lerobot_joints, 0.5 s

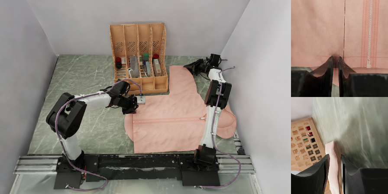R joints -15 160 132 -17 -48 54, 633 -324 17, 65 59 -47, -36 -31 -88, 19. L joints -33 105 59 -15 35 44, 285 24 37, 3 -72 -70, -100 -6 2, 7. Camera -169 -1 947, 52 -3 -86, -1 -100 3
{"right_j1.pos": -15.1, "right_j2.pos": 160.1, "right_j3.pos": 131.7, "right_j4.pos": -16.9, "right_j5.pos": -47.8, "right_j6.pos": 53.6, "right_grip.pos": 22, "left_j1.pos": -33.2, "left_j2.pos": 104.8, "left_j3.pos": 59.1, "left_j4.pos": -15.0, "left_j5.pos": 35.1, "left_j6.pos": 44.0, "left_grip.pos": 8}

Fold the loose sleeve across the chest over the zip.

{"right_j1.pos": -15.8, "right_j2.pos": 159.5, "right_j3.pos": 130.2, "right_j4.pos": -17.5, "right_j5.pos": -60.0, "right_j6.pos": 52.4, "right_grip.pos": 22, "left_j1.pos": -33.3, "left_j2.pos": 104.6, "left_j3.pos": 59.0, "left_j4.pos": -13.8, "left_j5.pos": 34.8, "left_j6.pos": 44.0, "left_grip.pos": 0}
